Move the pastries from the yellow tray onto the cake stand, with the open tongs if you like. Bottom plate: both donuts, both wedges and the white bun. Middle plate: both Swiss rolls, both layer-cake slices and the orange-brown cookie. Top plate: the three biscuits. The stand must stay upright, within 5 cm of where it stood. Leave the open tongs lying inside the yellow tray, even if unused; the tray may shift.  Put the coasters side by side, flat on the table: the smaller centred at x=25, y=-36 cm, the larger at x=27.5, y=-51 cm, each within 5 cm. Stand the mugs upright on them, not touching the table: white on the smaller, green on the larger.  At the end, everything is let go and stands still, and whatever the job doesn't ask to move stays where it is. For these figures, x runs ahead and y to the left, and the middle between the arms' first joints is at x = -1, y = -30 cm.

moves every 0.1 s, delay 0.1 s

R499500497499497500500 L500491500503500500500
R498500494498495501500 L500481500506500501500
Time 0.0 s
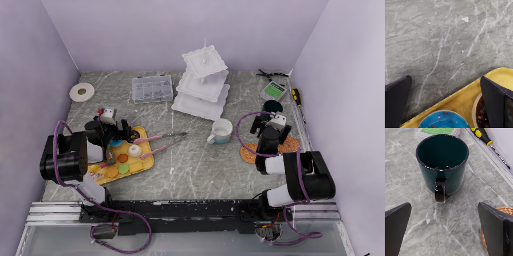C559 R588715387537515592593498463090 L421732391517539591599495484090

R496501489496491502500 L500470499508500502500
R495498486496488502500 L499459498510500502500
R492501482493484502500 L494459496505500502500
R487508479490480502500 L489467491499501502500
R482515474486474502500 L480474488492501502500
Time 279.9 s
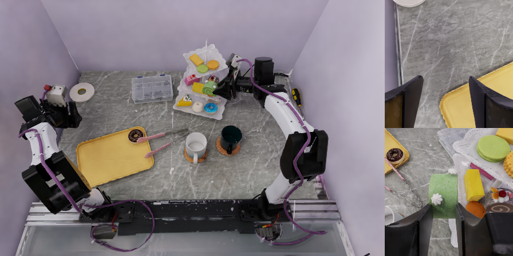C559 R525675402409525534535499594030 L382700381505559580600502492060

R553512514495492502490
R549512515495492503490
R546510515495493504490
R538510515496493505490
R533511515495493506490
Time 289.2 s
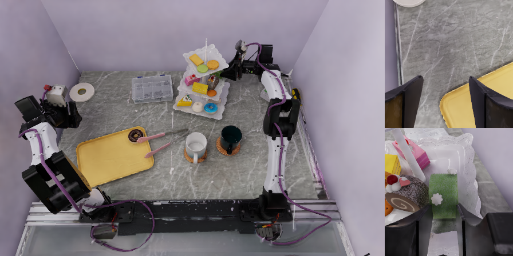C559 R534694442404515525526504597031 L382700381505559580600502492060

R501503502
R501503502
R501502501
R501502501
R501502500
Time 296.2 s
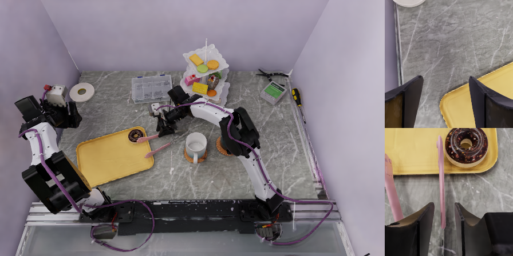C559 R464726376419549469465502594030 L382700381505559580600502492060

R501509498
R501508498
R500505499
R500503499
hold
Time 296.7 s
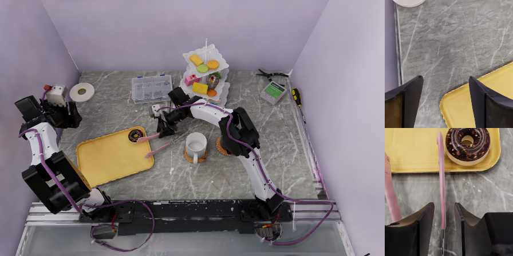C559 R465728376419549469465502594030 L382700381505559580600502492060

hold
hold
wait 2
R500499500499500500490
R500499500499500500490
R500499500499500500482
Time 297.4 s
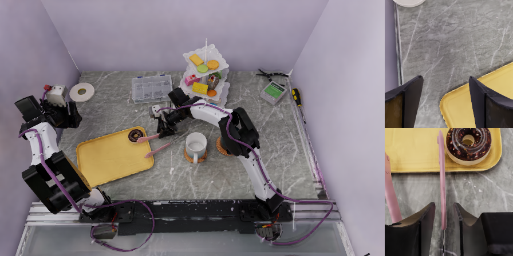C559 R465728375419549468465502594024 L382700381505559580600502492060

R500499500499500500485
R500499500499500500487
R500499500500500500492
R500499500500500499495
R500499501500501499495
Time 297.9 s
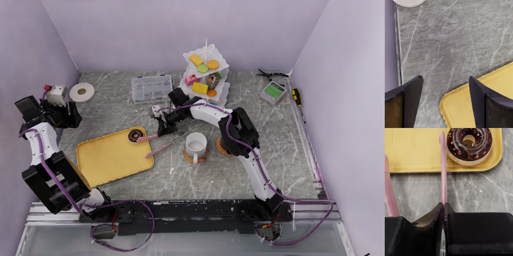C559 R465728375419549468464502593005 L382700381505559580600502492060

R500499501500500500495
hold
hold
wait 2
R500489500
R500480500
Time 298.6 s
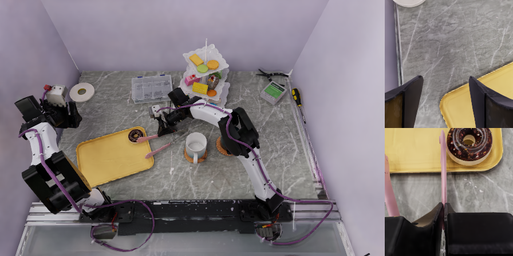C559 R465728375419549468464503593005 L382700381505559580600502492060

R501467499499501499495
R501455499
R491448498500503500495
R481445496501505501495
R463447490502509502495
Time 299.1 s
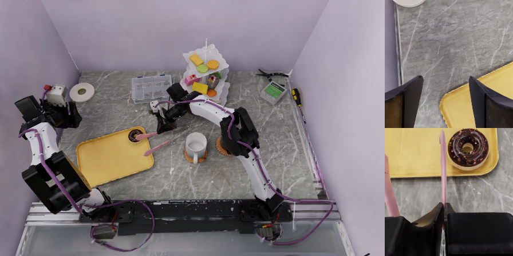C559 R464721375420550467465506593005 L382700381505559580600502492060

R450452485503513503495
R438460479503516503495
R430460481504519505495
R428462486505521507495
R429468490506522508495
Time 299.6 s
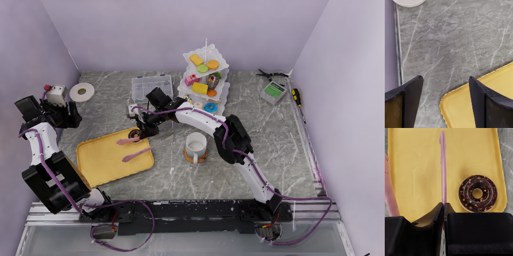C559 R445714363419552472472508596005 L382700381505559580600502492060

R435483495504523507495
R440497498503523505495
R448506500502522506495
R453505502503520507495
R465504506504517509495
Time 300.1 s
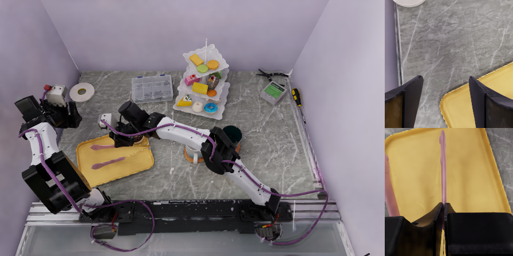C559 R423715353416552487488505599005 L382700381505559580600502492060

R473501510505513510495
R482501514505510510495
R488505514504508509495
R492513513503507507495
R493517512503506506495
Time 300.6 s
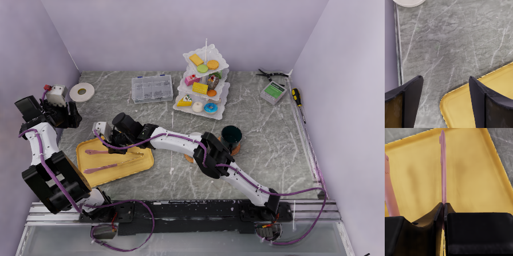C559 R417722351414550494495503600005 L382700381505559580600502492060

R494516511502506505495
R495511511502505505495
R494502511503505506495
R494497511503505506495
R495497510502505505495
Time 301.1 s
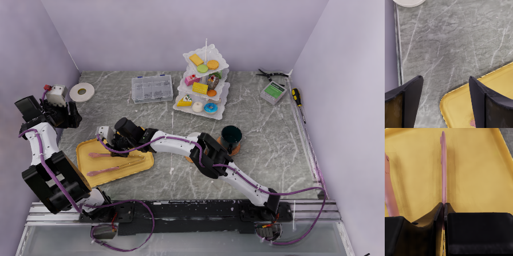C559 R417729351414550494495504600005 L382700381505559580600502492060

R496497510502505505495
R496498510502505504495
R496498509502505504495
R496497509502505504495
R497497507502503503495
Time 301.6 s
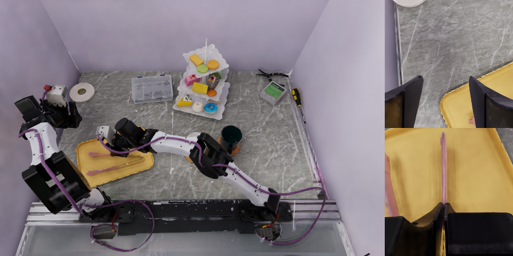C559 R416729352413549496497503600005 L382700381505559580600502492060

R497496506502502503495
R498496504
R499496502
R500497501
R500498500
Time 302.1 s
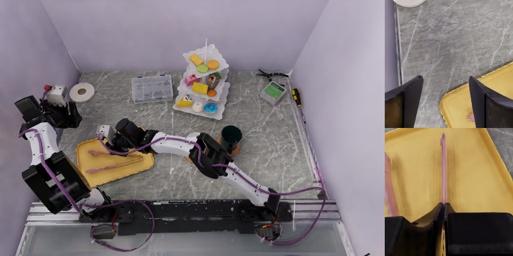C559 R415729353412547499500502600005 L382700381505559580600502492060

R500498500
R500498500
R501498500
R500498500
R500498500
R500498500
R501498500
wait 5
R500498500500500500540
R500497500500500500540
R500488500500500500540
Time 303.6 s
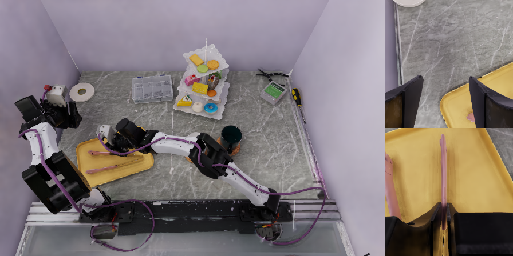C559 R415729353411546499500501600025 L382700381505559580600502492060

R501479500500500500518
R503463504500504501514
R505447508500507502507
R516430518502515507500
R526418527503523511500
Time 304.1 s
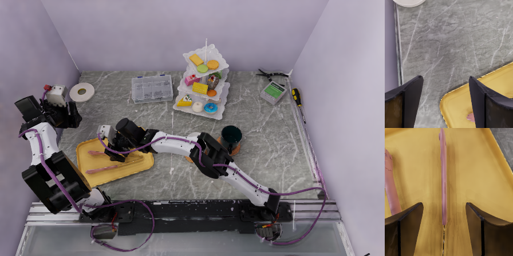C559 R417728354413549500502503600059 L382700381505559580600502492060

R541427533504528513500
R546441539505530514500
R544465540504528512500
R541485540503526510500
R531497536503523509500
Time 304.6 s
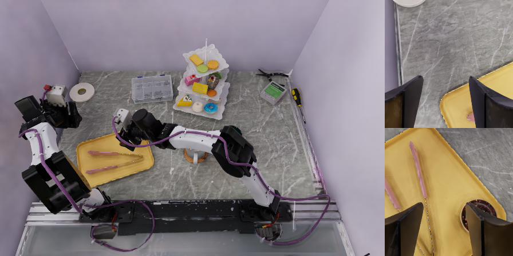C559 R433711364412541526528501596059 L382700381505559580600502492060

R525502532503520508500
R514499525503516507500
R507496519503513507500
R501490514503509506500
R499490509502506505500
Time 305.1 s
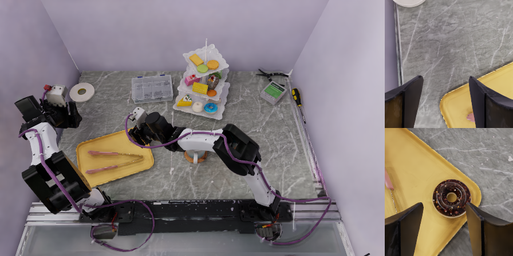C559 R442717372418539542545500589059 L382700381505559580600502492061

R499491507502505504500
R499493505501504503500
R500494505501504503500
R500495504500504502500
R500496503500503502500
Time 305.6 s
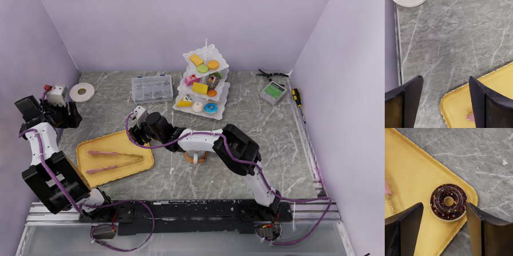C559 R442716374418536544548500588059 L382700381505559580600502492061

R500497502
R499497501
R500498500
hold
hold
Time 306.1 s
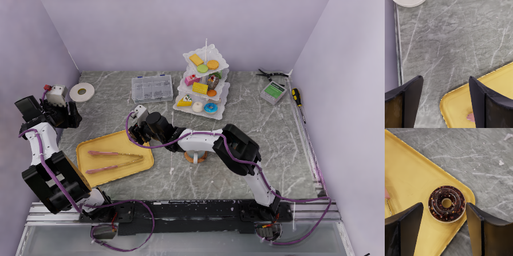C559 R442715374419535547550501587059 L382700381505559580600502492061

R494508503501495500529
R489516507501491500529
R487524509501489500521
R485533510501489499500
R488536506501491499500
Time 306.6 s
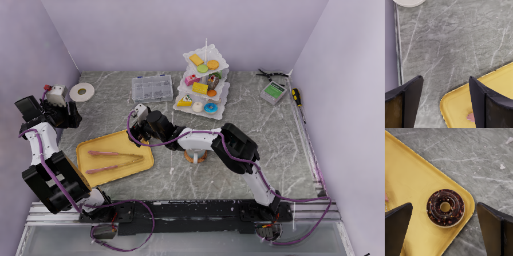C559 R441717377417533544547502588087 L382700381505559580600502492061

R490533501502493499500
R491525499502494500500
R493522500502495500500
R495519499502496499500
R496518499501496498500
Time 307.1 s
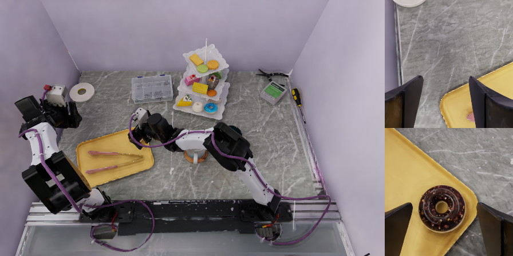C559 R439726378415533541544503590087 L382700381505559580600502492061

R498516499501496498500
R498515498501496498500
R498515498501497497500
R499516498501497497500
R499516498500497497500
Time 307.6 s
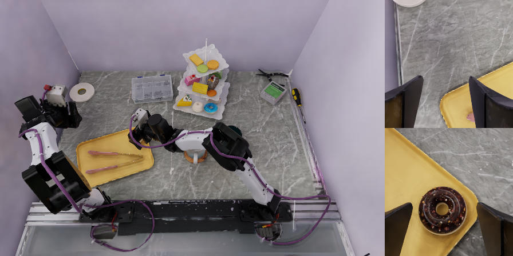C559 R439727378414533540543502590087 L382700380505559580600502492061

R499511499500498498500
R498502500
R500502500
hold
R500500501499500499493
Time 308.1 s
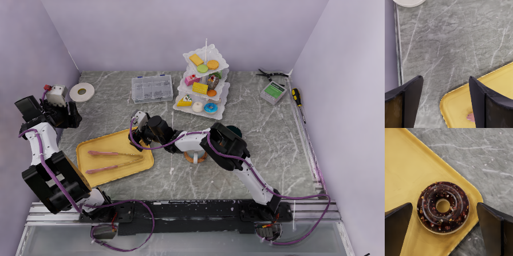C559 R439730377414534538541501591087 L382700380505559580600502492061

R500500501499500499493
R500500501499500499486
R501499500500501500486
R501499500500501500486
R500498500500500500486
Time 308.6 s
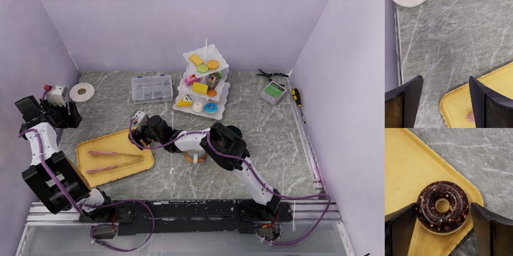C559 R439730377414535538541501591069 L382700380505559580600502492061

R500498500500500500486
R500498500500500500486
R500498500500500501486
R500498500500500501493
R500498500500500501493
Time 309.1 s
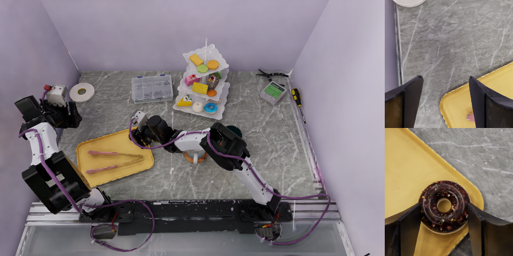C559 R439731377414535538541501591059 L382700380505559580600502492061

R500498500500500501493
R500498500
R500498500
R500498500
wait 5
R500489500501500502490
R500480499502500503490
R500465499503500505490
R500451498505499507490
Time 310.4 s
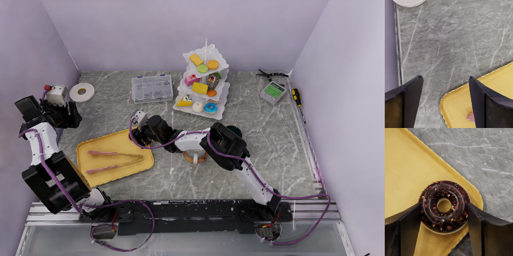C559 R439730377414535538541501591059 L382700380505559580600502492061

R511434500505497508490
R522425502505495509490
R542424506504495507490
R556430509503495505490
R567443508502494503490
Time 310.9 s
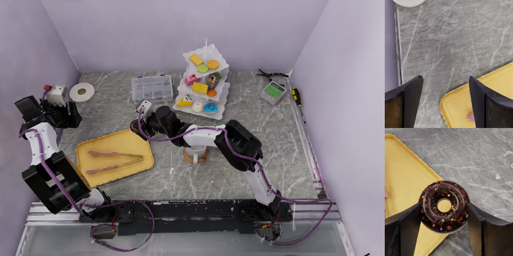C559 R446710380411525537539502592059 L382700380505559580600502492061

R571453505501493501490
R573463503500493499490
R573469501499492498490
R574474500499492498490
R575479500498492498490
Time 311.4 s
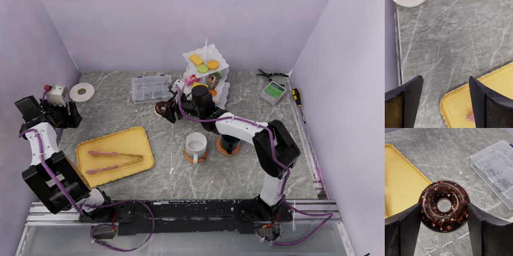C559 R475689388409519537538501593059 L382700380505559580600502492061

R576485501498492498490
R574490501497492498490
R573495502497492498490
R572499502497492498490
R567502504497492498490
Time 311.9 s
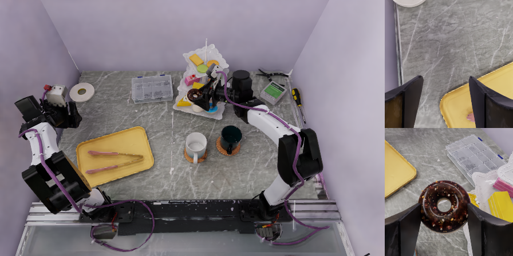C559 R507681396409517537538501592059 L382700380505559580600502492061

R563501506498492498490
R555499509499492499490
R551505512499492500490
R547519515496493500490
R545527516494493500490
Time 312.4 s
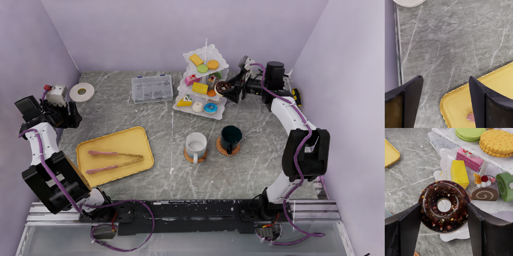C559 R535679405409518538538498592059 L382700380505559580600502492061

R540529519495494501490
R537529521496494501490
R532535525496494502490
R528540530496494502490
R520546532496495503490
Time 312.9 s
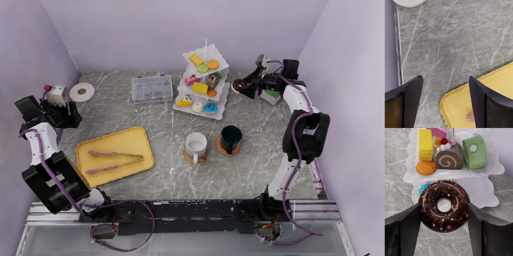C559 R553689418409520537538498593058 L382700380505559580600502492061

R513550532496495503490
R504548528496495503490
R498542527497496504490
R493536521497496504490
R490531517498496504490
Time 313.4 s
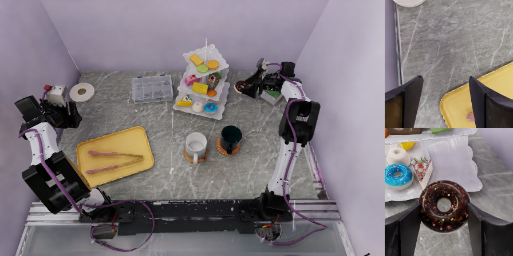C559 R560708433409521536537500593058 L382700380505559580600502492061

R488523514498496504490
R487519510498496504490
R486512504497496504490
R486506500497496504490
R487502498496496504490
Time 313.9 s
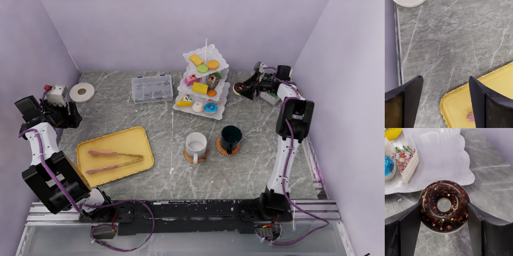C559 R560717439409520536537499593058 L382700380505559580600502492061

R489501497496496504490
R489501496496496504490
R489503494495496504490
R490506493494497503490
R492505494495497503490
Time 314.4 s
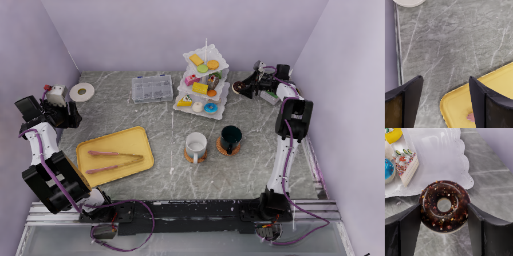C559 R559716439408518535535498594058 L382700380505559580600502492061

R496503496496499502490
R499500498
R501499499
R502499500
R502499500
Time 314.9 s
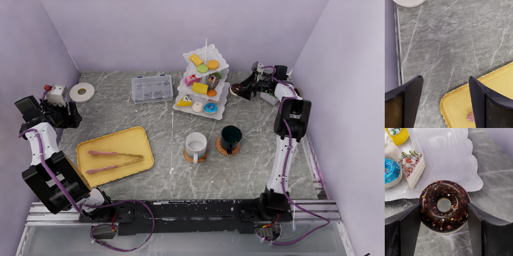C559 R557718438407518532534504594058 L382700380505559580600502492061

R502499500
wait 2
R492501503
R483504506
R476504510
R470503514
R469502517502502498490
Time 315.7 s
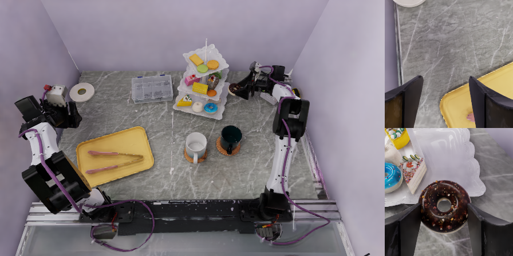C559 R553717439406517531532505594058 L382700380505559580600502492061

R471504519502503498490
R475510519502504497490
R477516519501505497490
R481522518501505497490
R484523517501505498490
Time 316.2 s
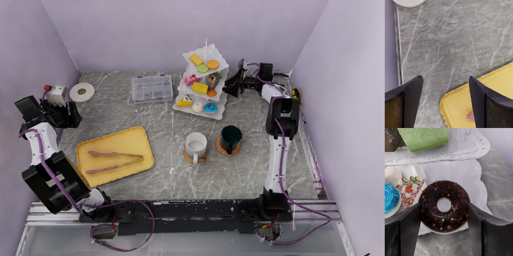C559 R540718442406516529530504595058 L382700380505559580600502492061

R487521516502504498490
R489519516502504498490
R490516514502504498490
R490513514503504498490
R494506513504504498490
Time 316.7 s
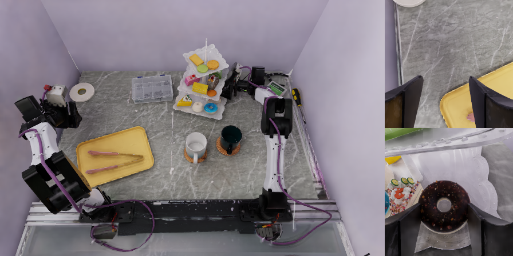C559 R535725443406517529531507595058 L382700380505559580600502492061

R497503513504503498490
R500502512504504497490
R502502512504504497490
R502503510503504497490
R501503510503503498490
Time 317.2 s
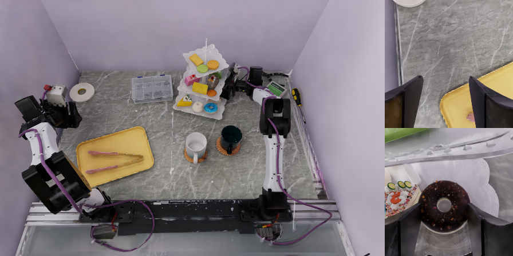C559 R533726444406517530531506595058 L382700380505559580600502492061

R501502509503503498490
R500501507503502499490
R500501503
hold
hold
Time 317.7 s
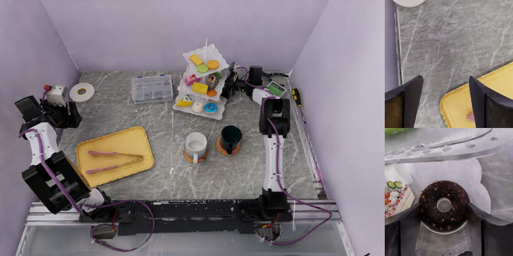C559 R534726446407518533534502594058 L382700380505559580600502492061

hold
R500502498
R500502498
R500502498
R499502498
R500502498
R500502498
R500502498
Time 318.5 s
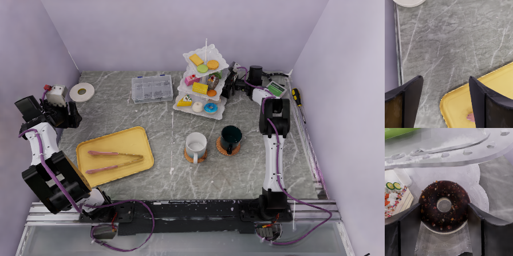C559 R534726447407518533534502594058 L382700380505559580600502492061

R500502498
R500502498
R500502498
R500502498
R499502498
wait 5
R500498500500499500519
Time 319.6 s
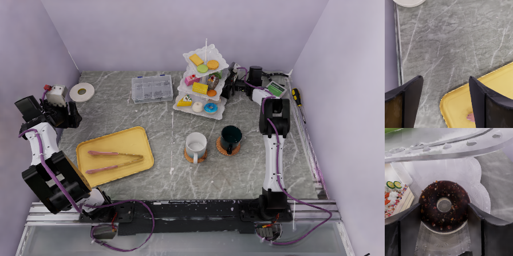C559 R534727446407518533534502594058 L382700380505559580600502492061

R500498500500499500519
R505493498500499500516
R510489497
R516485495
R520480493
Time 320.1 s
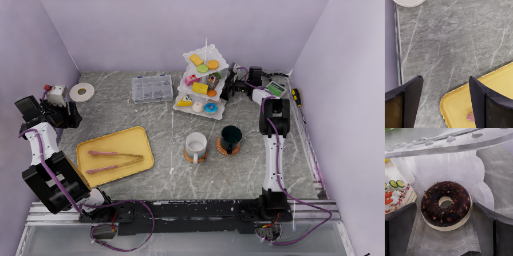C559 R533727445407518532533505594076 L382700380505559580600502492061

R526476492
R530471492503500499500
R533472492503501499500
R533473492504501499500
R532474491504500499500
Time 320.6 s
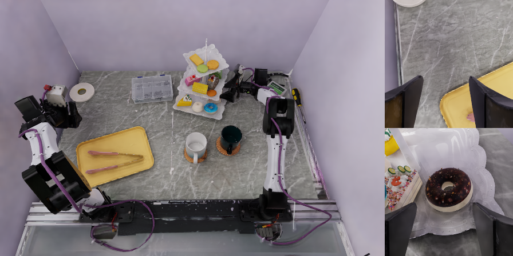C559 R540727442407518530532507594076 L382700380505559580600502492061

R531474490504500499500
R530473490503500499500
R530471490503501499500
R531466490503501499500
R530459491504500499500
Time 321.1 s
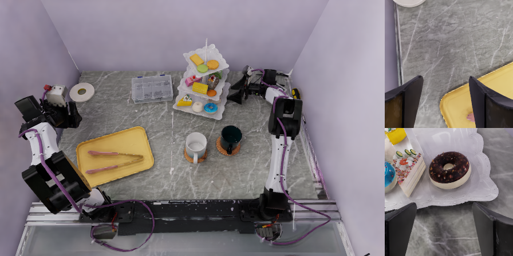C559 R549726439407519530533510594076 L382700380505559580600502492061

R527452493507499499500
R524446496509499499500
R520447497510499499500
R517451498510499499500
R512456500509499499500
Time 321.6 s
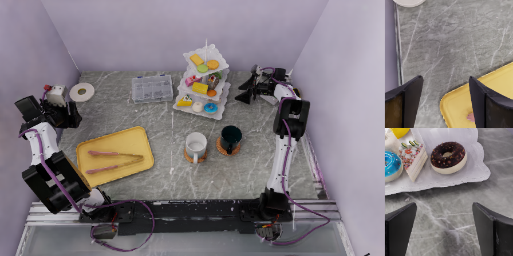C559 R558722436407520531534511594076 L382700380505559580600502492061

R508460501509499500500
R506463501508499500500
R505465501508500500500
R505466501508500500500
R506465502509500500500
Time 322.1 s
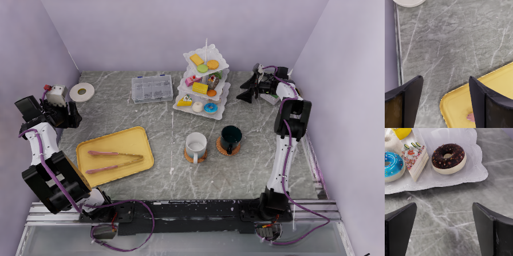C559 R559720436407520531533510594076 L382700380505559580600502492061

R505468501508500500500
R504477501506500500500
R502490501503500500500
R500502501
R499508501
